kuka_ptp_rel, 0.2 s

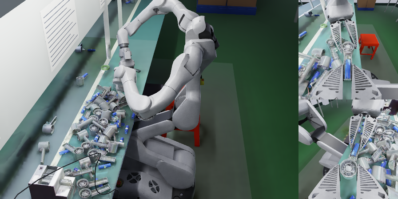R joints 31 -58 -153 -90 49 27 59, 135 -175 99, -24 61 -76, 93 37 0, 56. L joints 39 51 57 -130 -40 55 -36, 133 -82 107, 3 -68 -74, -100 -3 -1, 27. Base. Camera -227 1626 1234, 11 -82 -56, -99 -13 0

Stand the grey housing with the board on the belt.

R: GRIP(44.1)
L: PTP_REL {A1 -0.43, A2 0.58, A3 -0.95, A4 -0.57, A5 -0.77, A6 0.54, A7 -0.35}
L: GRIP(27.5)
